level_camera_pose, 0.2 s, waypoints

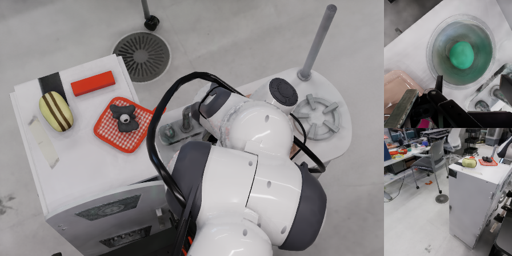R 78 1308 471, -31 95 -3, -92 -29 27, 73. Camera 1054, 0 93 38, 100 0 0
R519827368469595497408471527073

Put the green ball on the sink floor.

R519827368469595497408471527072
